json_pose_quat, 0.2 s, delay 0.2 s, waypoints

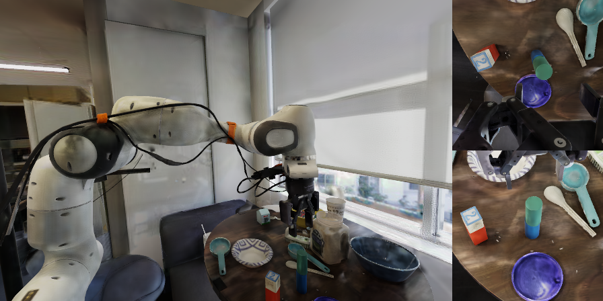R 582 -174 190, 3 0 -100, 100 9 3, 71. Camera 183 -532 471, 44 90 -9, 90 -44 -5
{"arm": {"position": [0.582, -0.174, 0.190], "rotation": [0.011, 0.674, 0.739, 0.008], "gripper": 0.071}}

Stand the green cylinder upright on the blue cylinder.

{"arm": {"position": [0.582, -0.174, 0.187], "rotation": [-0.001, 0.675, 0.738, 0.001], "gripper": 0.070}}
